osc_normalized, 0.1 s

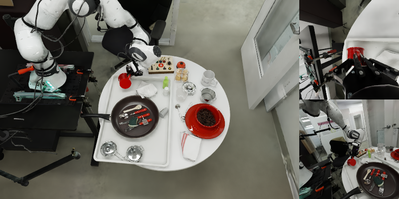R 449 113 120, -55 15 -82, 82 -6 -56, 13. Camera 593 -792 1284, 0 52 -85, 100 0 0

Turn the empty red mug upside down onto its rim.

[-0.007, 0.027, -0.019, -0.168, -0.048, 0.018, 1.00]
